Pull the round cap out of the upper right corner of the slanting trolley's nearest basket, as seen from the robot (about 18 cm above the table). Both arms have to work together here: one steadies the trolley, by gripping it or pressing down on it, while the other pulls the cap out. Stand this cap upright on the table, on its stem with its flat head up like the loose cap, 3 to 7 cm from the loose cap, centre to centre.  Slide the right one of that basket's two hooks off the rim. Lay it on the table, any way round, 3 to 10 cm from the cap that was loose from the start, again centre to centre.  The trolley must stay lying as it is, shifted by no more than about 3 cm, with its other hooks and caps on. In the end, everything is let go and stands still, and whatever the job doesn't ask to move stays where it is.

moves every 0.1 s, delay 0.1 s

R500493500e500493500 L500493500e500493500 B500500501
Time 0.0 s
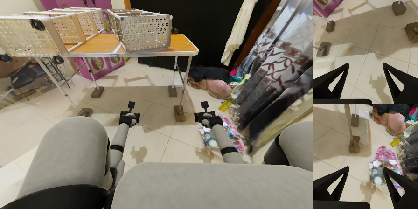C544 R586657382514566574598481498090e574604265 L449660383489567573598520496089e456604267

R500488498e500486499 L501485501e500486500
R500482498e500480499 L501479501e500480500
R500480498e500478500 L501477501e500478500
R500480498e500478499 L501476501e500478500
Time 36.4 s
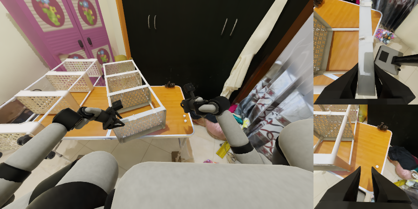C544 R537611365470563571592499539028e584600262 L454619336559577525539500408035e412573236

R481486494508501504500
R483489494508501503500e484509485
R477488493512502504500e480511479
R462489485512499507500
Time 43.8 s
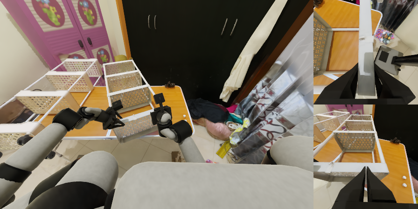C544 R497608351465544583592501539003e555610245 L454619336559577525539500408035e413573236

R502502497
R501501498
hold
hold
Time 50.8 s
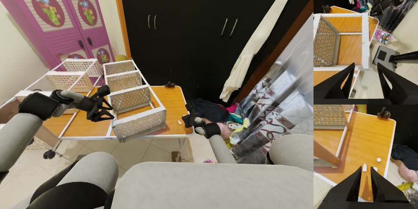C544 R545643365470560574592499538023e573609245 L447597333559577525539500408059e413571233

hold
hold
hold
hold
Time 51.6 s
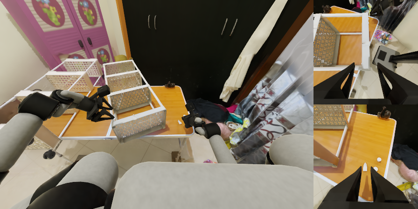C544 R545643365469561573592500539023e573609245 L447597333559577525539500408059e413571233

hold
hold
hold
hold
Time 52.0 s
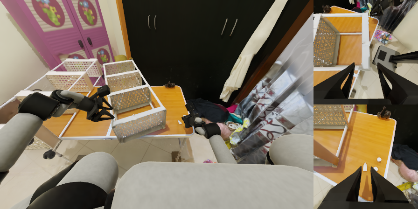C544 R545643365469561573592500539023e573609245 L447597333559577525539500408059e413571233

done
